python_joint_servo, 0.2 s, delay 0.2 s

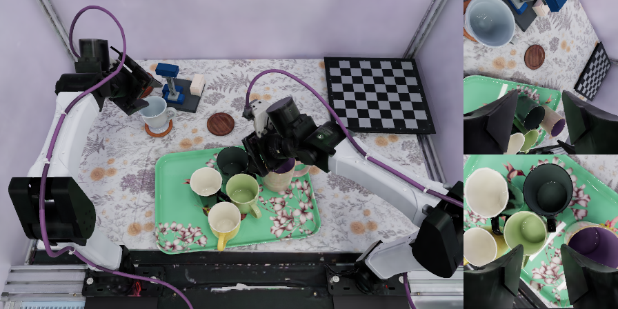R joints 42 82 67 -34 -10 4, 251 -35 181, 37 57 -74, 70 -69 -18, 49. L joints -1 92 88 -43 14 -49, 420 237 250, 67 -24 -70, 43 -64 64, 56. Camera -182 7 948, 51 2 -86, 0 -100 -3
right.servo_j([0.732, 1.425, 1.172, -0.595, -0.176, 0.077])
right.gripper.move(0.049)
left.servo_j([-0.009, 1.598, 1.535, -0.743, 0.243, -0.857])
left.gripper.move(0.056)

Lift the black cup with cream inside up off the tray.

right.servo_j([0.902, 1.524, 1.216, -0.506, -0.024, 0.146])
right.gripper.move(0.038)
left.servo_j([0.024, 1.524, 1.444, -0.579, 0.448, -0.857])
left.gripper.move(0.067)
